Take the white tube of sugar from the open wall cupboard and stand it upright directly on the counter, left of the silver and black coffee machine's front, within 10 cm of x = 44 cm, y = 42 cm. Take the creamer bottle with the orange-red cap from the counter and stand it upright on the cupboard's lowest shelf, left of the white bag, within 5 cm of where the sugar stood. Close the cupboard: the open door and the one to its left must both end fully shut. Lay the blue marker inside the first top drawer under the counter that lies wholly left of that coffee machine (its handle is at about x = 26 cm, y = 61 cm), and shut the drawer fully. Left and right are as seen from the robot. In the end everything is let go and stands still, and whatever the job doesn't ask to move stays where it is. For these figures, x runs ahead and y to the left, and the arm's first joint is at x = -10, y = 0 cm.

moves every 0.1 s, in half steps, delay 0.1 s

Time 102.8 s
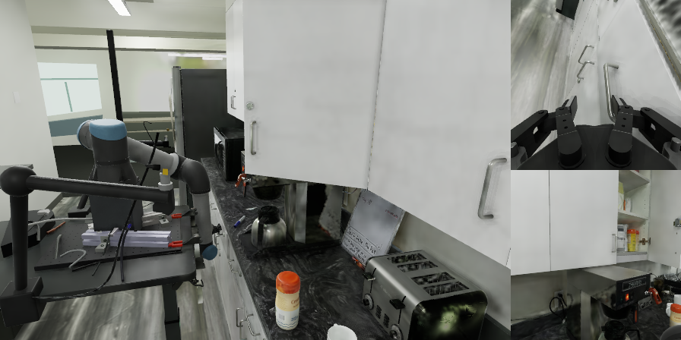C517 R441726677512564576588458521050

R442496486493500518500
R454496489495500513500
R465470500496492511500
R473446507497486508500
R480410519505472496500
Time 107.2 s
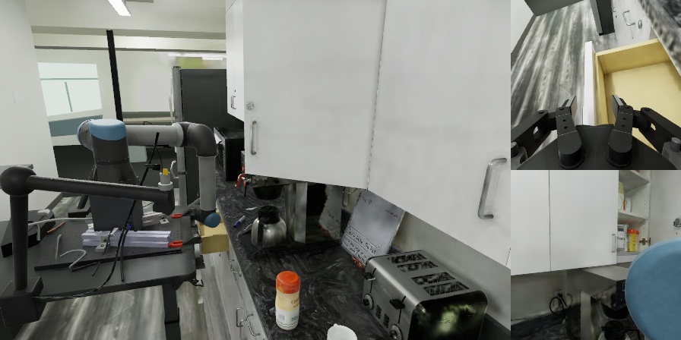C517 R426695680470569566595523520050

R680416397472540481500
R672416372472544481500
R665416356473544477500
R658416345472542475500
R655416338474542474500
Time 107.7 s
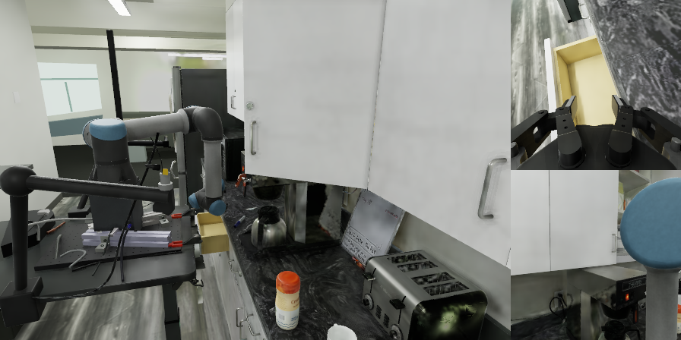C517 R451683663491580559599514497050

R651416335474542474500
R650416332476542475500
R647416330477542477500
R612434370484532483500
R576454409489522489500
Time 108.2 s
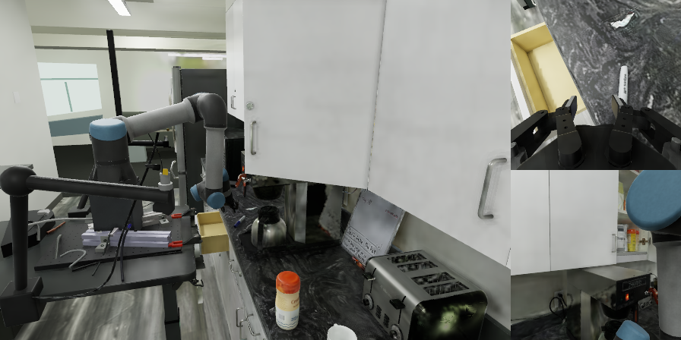C517 R473671639512587548597500475050

R546470445495514493500
R525482472497508497500
R515488485
R510492493
R507494497
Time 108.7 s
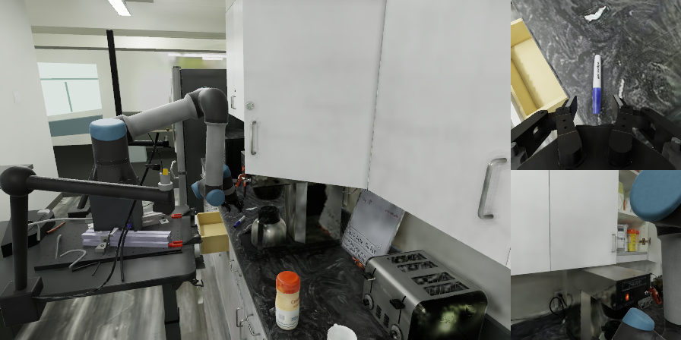C517 R478668633517588544595497470050

R506496498
hold
hold
hold
R496502502
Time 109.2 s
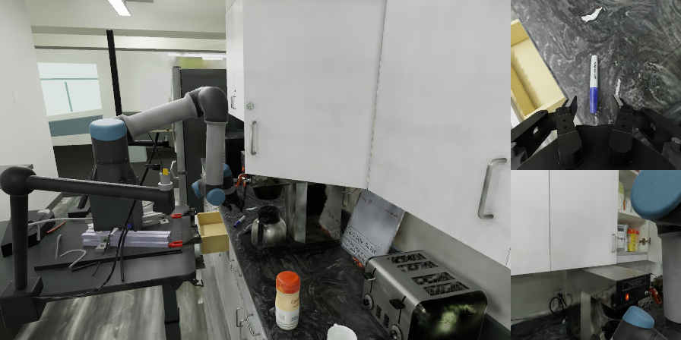C517 R479668632517588544595497469050

R496502502
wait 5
R506538519500504500520
R512574538500508500520
R519598550500510500520
R523612560500512500520
R520602552500510500507
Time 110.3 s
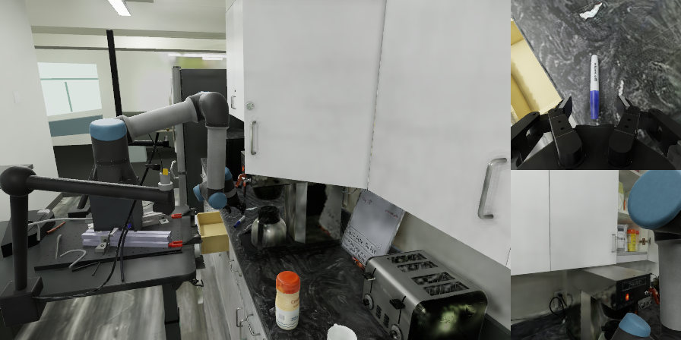C517 R480676637519588544594497466070

R517586545500508500500
R511560530
R508538518
R504522509
R502512504
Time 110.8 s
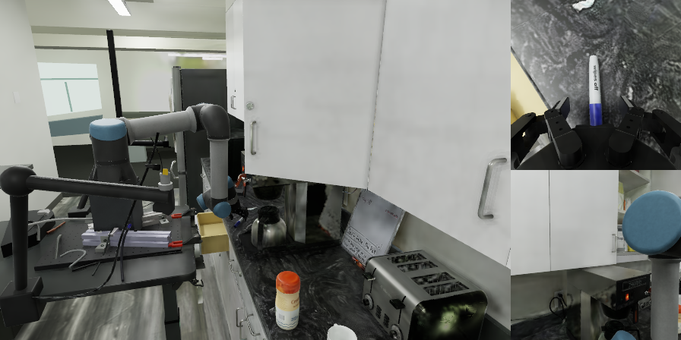C517 R482686642520588543593497463070

R501506502
R500504500
hold
hold
hold
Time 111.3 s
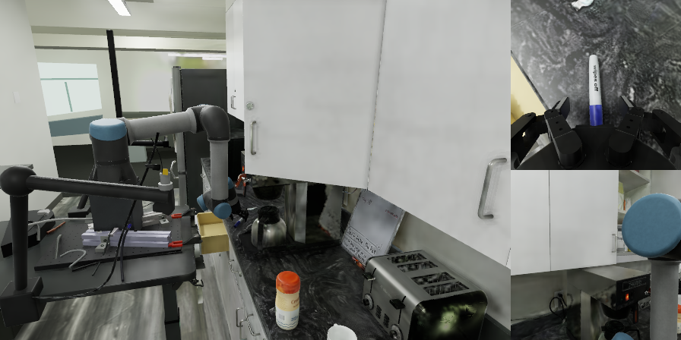C517 R483687642520588543593497463070

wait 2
R502502499500500500460
R502504499500500500460
R502504499500500500460
R502504499
R502502499500500500460
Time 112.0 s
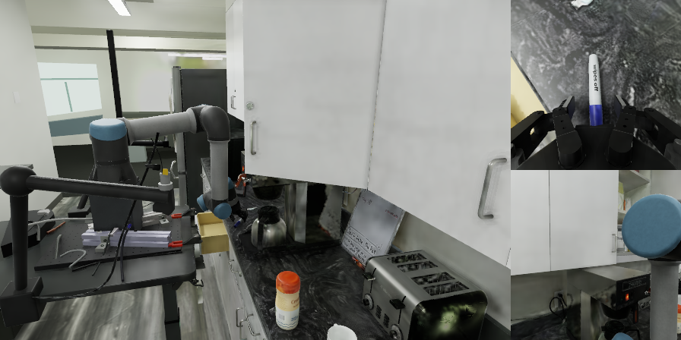C517 R483687642520588543593497463041

R502502499500500500460
R502500499500500500470
R502500499500500500470
R474474505502494504482
R446446510501488508482
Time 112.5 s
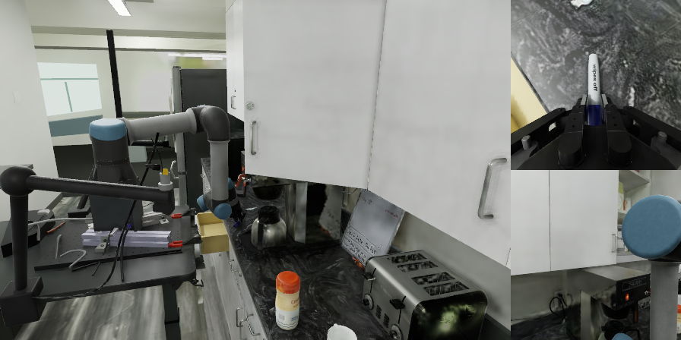C517 R482687642520588543593497463018

R398442526501480517482
R361444542501472523490
R335464557500470530490
R322482567499470533490
R325510573495478535490
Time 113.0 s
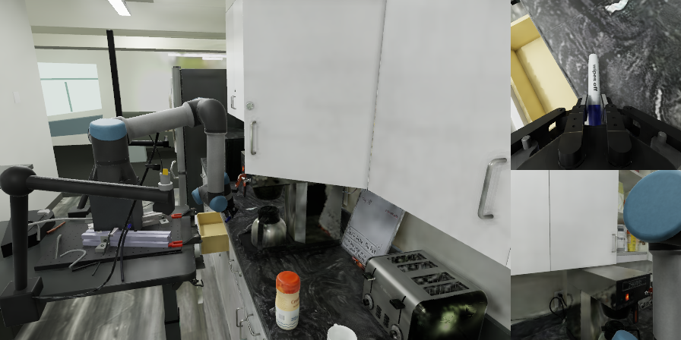C517 R465681647505589545596508475018

R330534575493486534490
R351566574489500531490
R372594572486512528490
R399618569485520522490
R419636565485524515490
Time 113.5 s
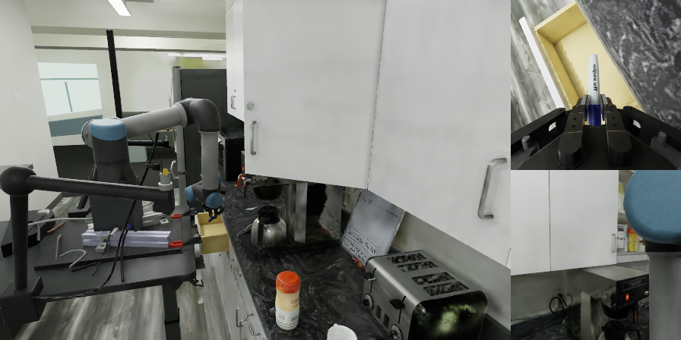C517 R442690658489591540594522476018

R452644560493520505490
R479646553500516496490
R507638541509508485490
R528628529516502480490
R529610518516500480490
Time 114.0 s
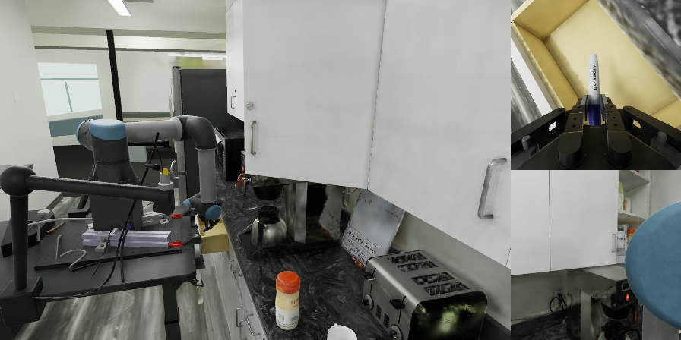C517 R438712666493591540592522468018

R524596509513498486490
R515568504509498490490
R510544502504500494490
R504524500
R504510500
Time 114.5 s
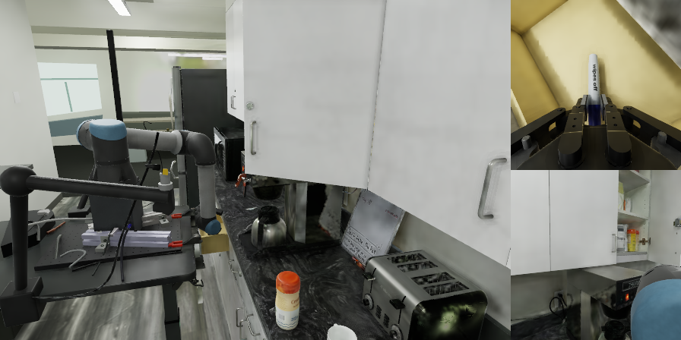C517 R441723667498589545594517469018

R503504501
hold
hold
hold
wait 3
R500498500500500500514
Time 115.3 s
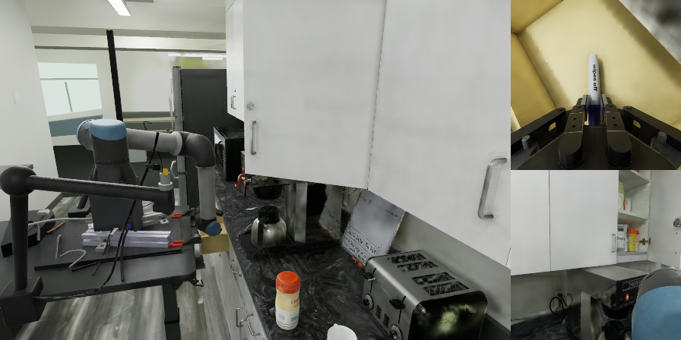C517 R441724667499589545594517469018

R500498500500500500512
R500498500500498500512
R500498500500498500512
R500498500500500500506
hold
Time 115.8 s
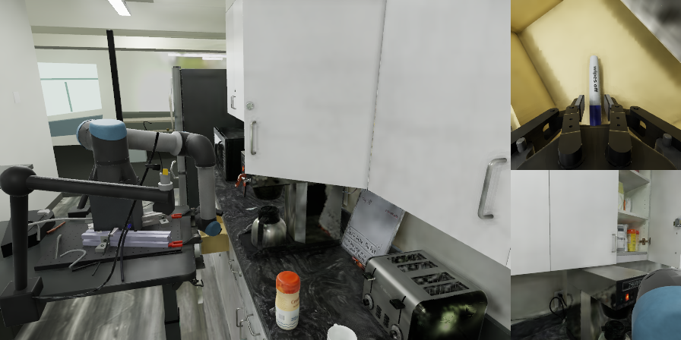C517 R441724667498589545594517469030

hold
hold
hold
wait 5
R489462496496506511500
R481422491492512521500
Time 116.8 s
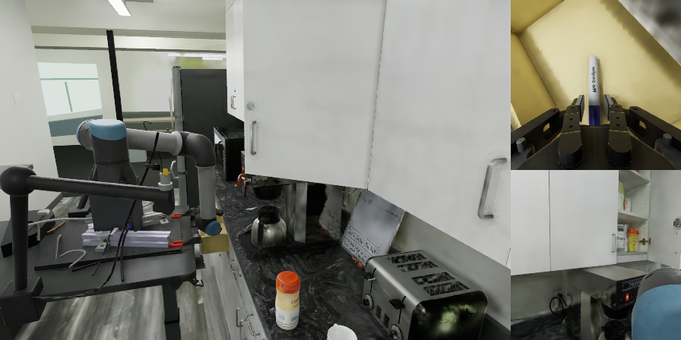C517 R441723667499589545593517469030

R456388478479530544500
R435366465469546565500
R418368455458566579500
R404374448448580587500
R398394444441594586500
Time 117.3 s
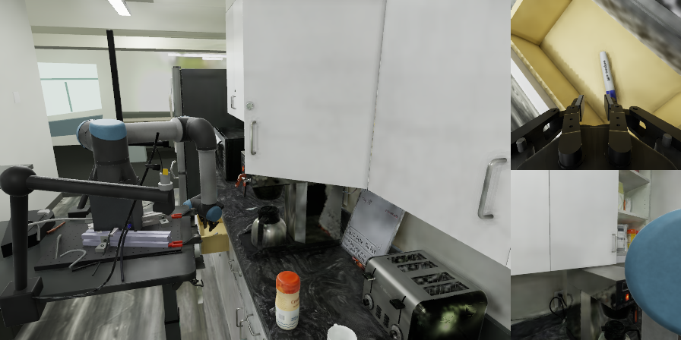C517 R433706663481592534577536447030

R393414443434604585500
R395454447433604577500
R394490450434600570500
R419536463453570548500
R442570477471542530500
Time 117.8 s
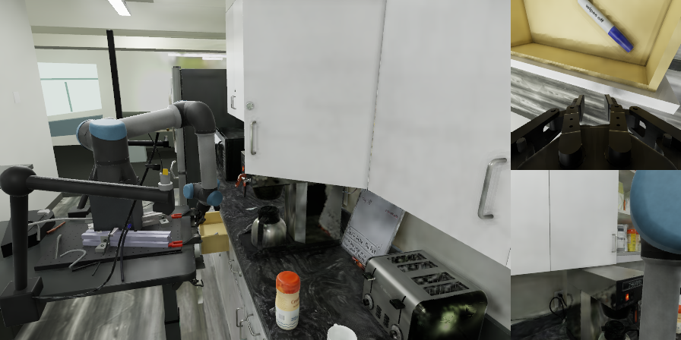C517 R418698656458588521522532408030

R474574489487518510500
R496568500497504497500
R516546506502498490500
R528528510504498485500
R546514515504498479500
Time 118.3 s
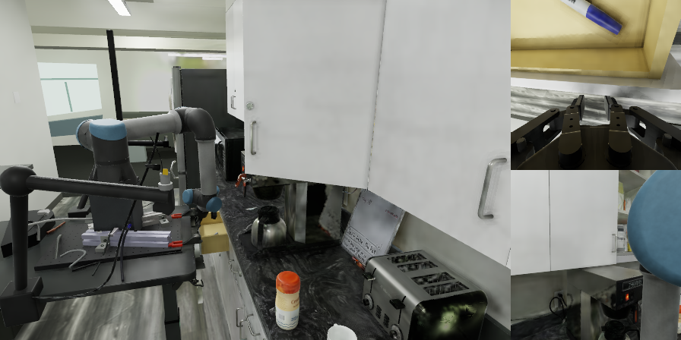C517 R417706655457588520514528405030

R500500500500500500500
R500500500500500500500
R492500497
R493500499
R495500498
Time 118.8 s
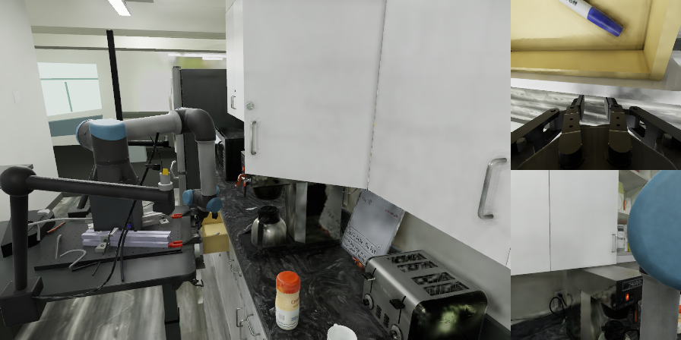C517 R418706656459589520515529405030

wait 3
R504502500501500497500
R510504502
R519506505501500491500
R525506507502500488500
R538506512502500484500
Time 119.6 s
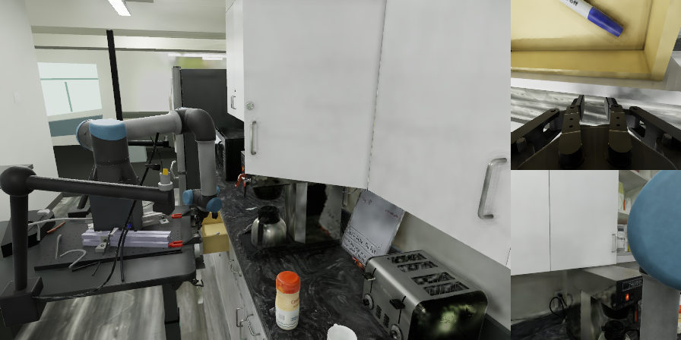C517 R419706656460589521515529405030

R548506516503500481500
R567504524504500474500
R583502532506502467500
R604502540512502451500
R620504547518502440500
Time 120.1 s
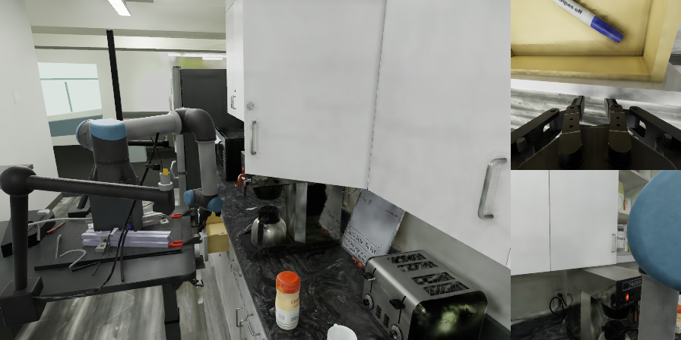C517 R428706659471593522519528406030

R621508544528500429500
R616512542538498421500
R600518536545494418500
R586524528549490416500
R570528522550486418500
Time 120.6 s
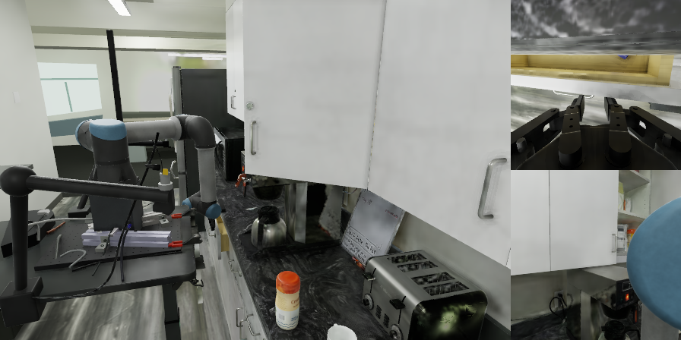C517 R445708665507592539532535412030

R562532517551484420500
R549528512542486434500
R543522508533490449500
R534516503521494467500
R529510501512496482500
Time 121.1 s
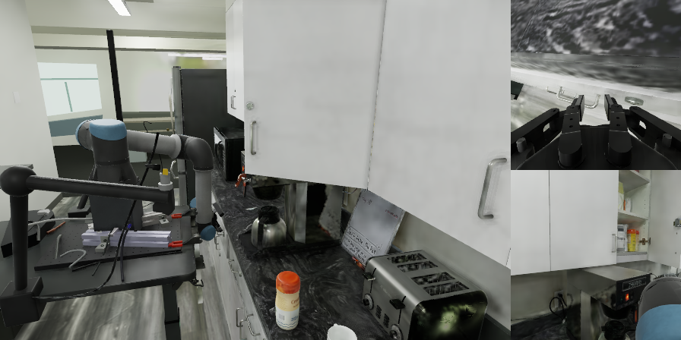C517 R453712668533574559551539423030

R520508500505498491500
R514506498
R507506497
R505506496
R502506495
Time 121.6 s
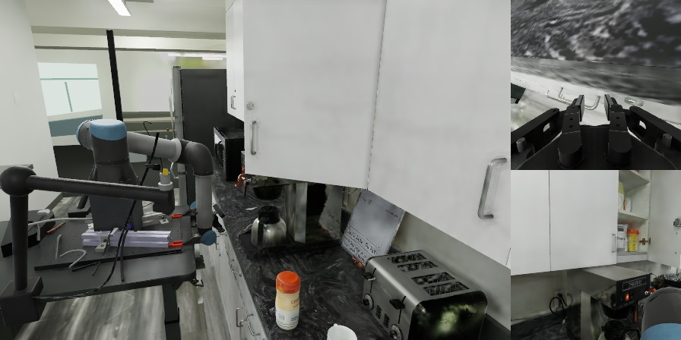C517 R456712669535571561553539425030

R503504497
R503504497
R503504497
R467504503495496524540
R432504509488488549540
R401480512479478568540
R384456513474468581540
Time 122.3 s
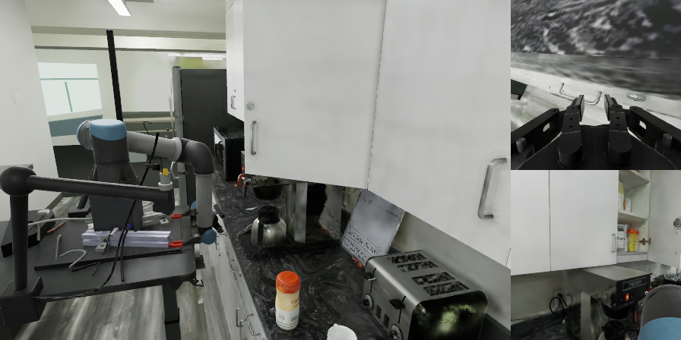C517 R451713669524576560551542425043

R395404504471458569540
R410360493469450555527
R443322479473446529515
R471298467479446507515
R493286449483452490500
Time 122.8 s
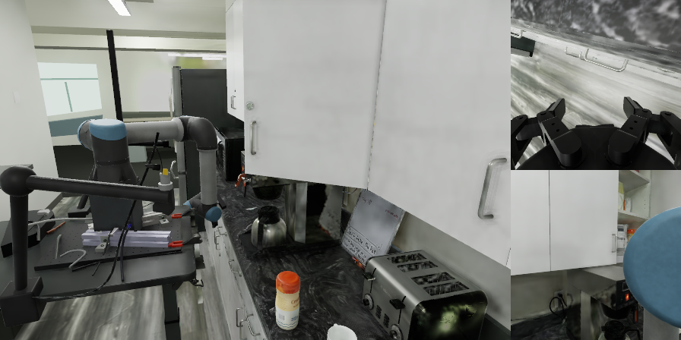C517 R438696669488587548555546431085

R506284437486458478500
R513286418489468470500
R516290406490476467500
R519296392492484462500
R520302383494492461500
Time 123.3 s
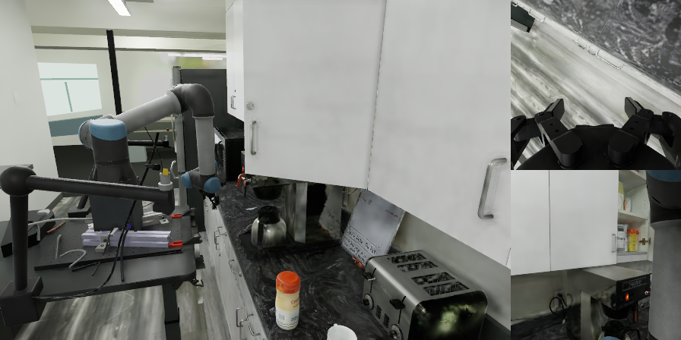C517 R440664658491591540573533440085

R522306373495500459500
R526312367495506459500
R532316360495512459500
R536320356496518460500
R546324354494522461500
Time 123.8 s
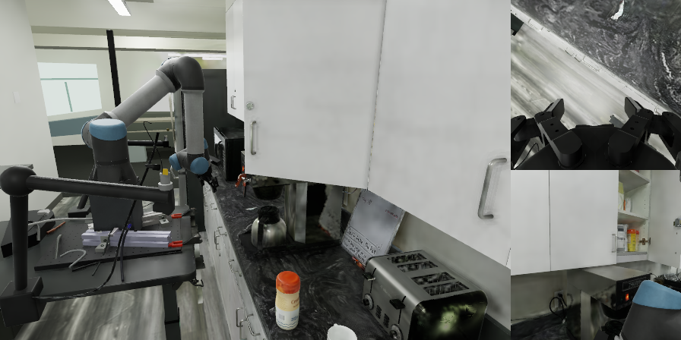C517 R444636639511592538577516438085

R554328351493526464500
R562334350492532466500
R569340346492536466500
R577346345491542469500
R584350345492544471500
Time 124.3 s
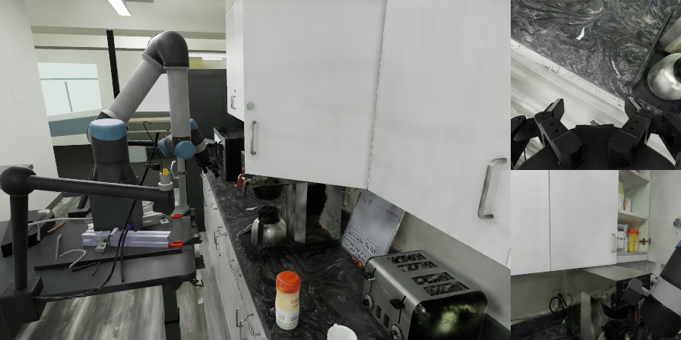C517 R454611617533589531568500426085

R591356341493548473500
R597360341493552475500
R603368339493554475500
R607372337495556474500
R611380333496558471500
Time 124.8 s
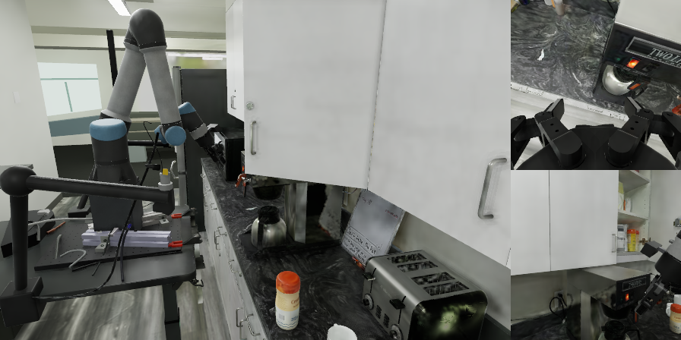C517 R469590593552584516545489412085

R613386332500560470500
R619394330502562469500
R620400329505564465500
R627404328506566463500
R630410327509568461500
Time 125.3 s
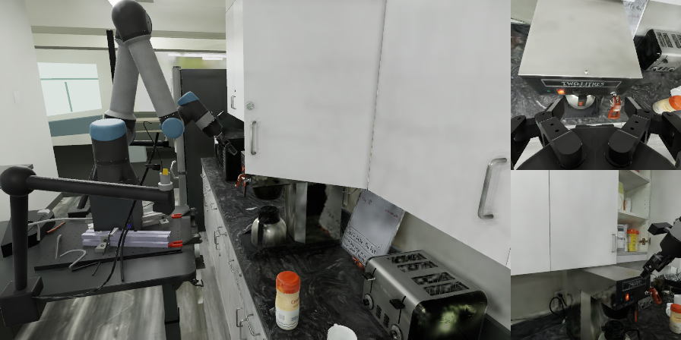C517 R487574568567574497513485402085

R633414328511568459500
R635420327512568458500
R632426330512568458500
R631432333511568459500
R625436340509566461500
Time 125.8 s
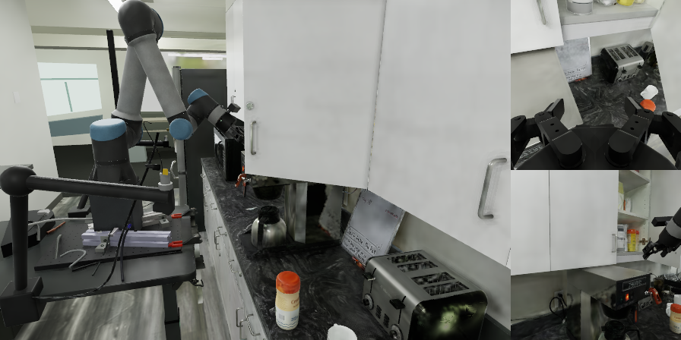C517 R507562542576560475475491403085

R621440346508564462500
R616446355505562465500
R610450361502560469500
R584462377495552478500
R561470389492544486500
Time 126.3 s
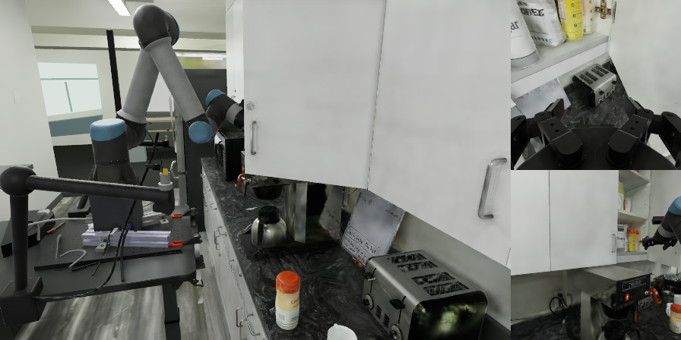C517 R525553520574547452445501417085

R529482409491526493500
R502490428494512496500
R484496437495500498500
R472498445497492499500
R466500445500488500500
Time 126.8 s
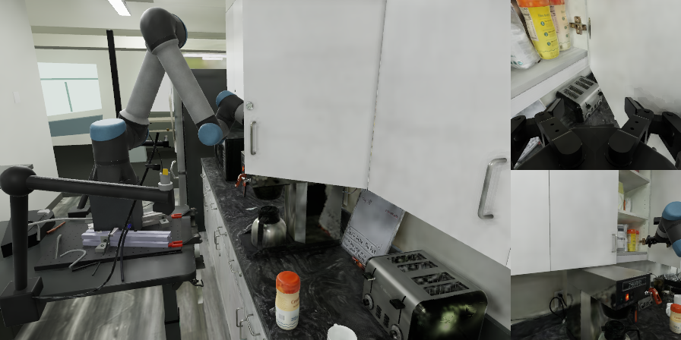C517 R527551508570543443437500422085

R464498446500486500500
R463498444500484500500
R462498442500484500500
R461498440499484498500
R463498440499484498500
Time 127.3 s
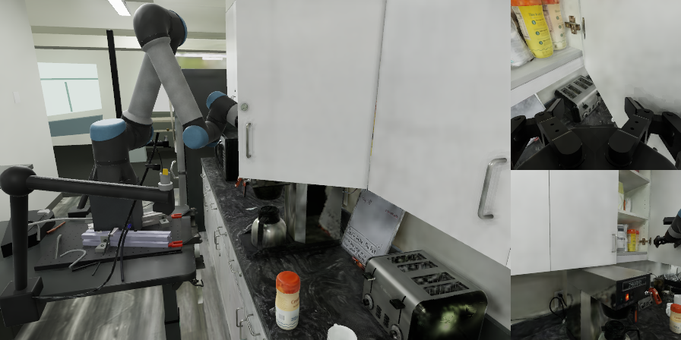C517 R522551499574543449443500418085

R465496439499482498500
R467496438499482498500
R468496435500482500500
R470496435500482500500
R472498434500482500500
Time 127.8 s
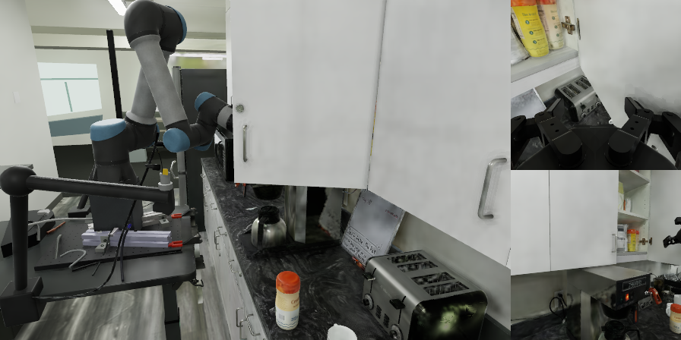C517 R518551489579543456451500413085

R474498435500484500500
R504492468500474500500
R534486503498464501500
R573476560499446503500
R604468606498432505500
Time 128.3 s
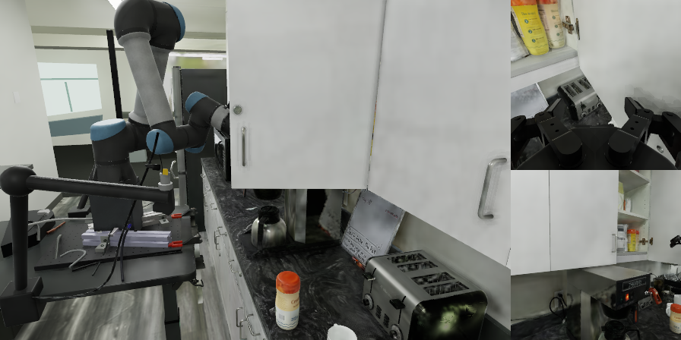C517 R518551484584543467463500407085

R625462640499418507500
R636458661499408509500
R642456674498400512500
R642454681499396513500
R641452683499392513500
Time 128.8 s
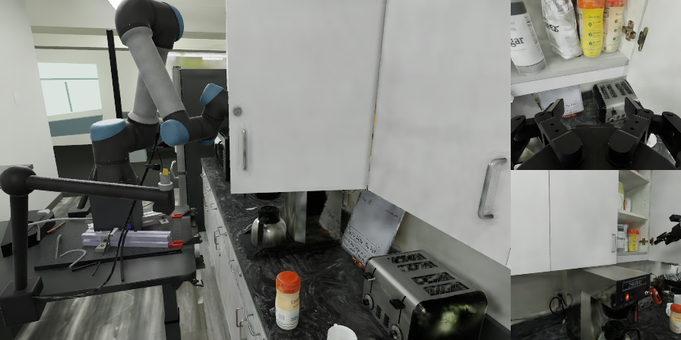C517 R538546505587548506508498400085

R640450686499390513500
R604462642500416511500
R569472601501442506500
R539482560502468504500
R519492533501484502500
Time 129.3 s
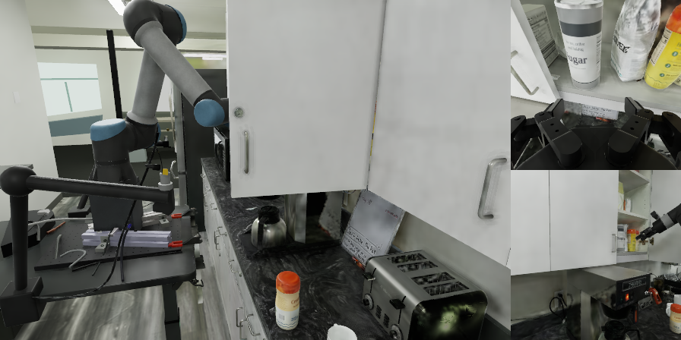C517 R555540526574553542550500413085

R508498518501492502500
R503500512
R501502508
R500502504
hold
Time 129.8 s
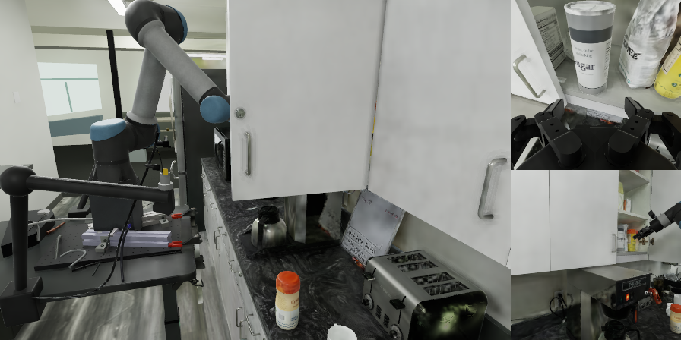C517 R556540529571553545553500415085

hold
hold
hold
hold
hold
